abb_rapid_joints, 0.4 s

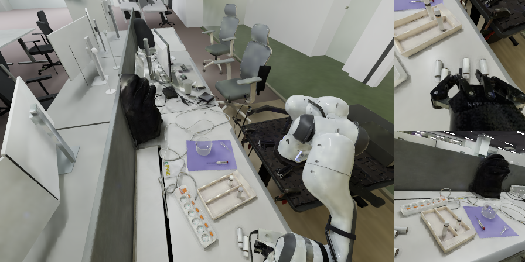R joints 51 57 -2 -72 -6 95 -14, 401 409 57, -28 -55 -79, -90 44 1, 47. Camera 746 550 931, -18 -71 -68, -97 25 -1
MoveAbsJ [50.9,57.5,-2.3,-72.3,-6.1,94.5,-13.5], vmax, fine, tool0;
g_MoveTo 46.9;

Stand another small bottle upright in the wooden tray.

MoveAbsJ [51.5,57.5,-2.6,-74.0,-7.4,95.9,-13.8], vmax, fine, tool0;
g_MoveTo 46.1;
